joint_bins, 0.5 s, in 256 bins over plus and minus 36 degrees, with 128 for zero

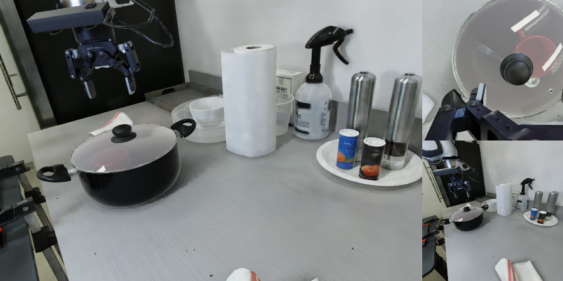R joints -15 -9 5 -150 -1 143 -58, 422 -80 234, 2 -1 -100, -74 67 -2, 85. Camera 255 -683 384, 51 74 -43, 79 -60 -10

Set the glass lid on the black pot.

129 122 126 130 128 119 127 255
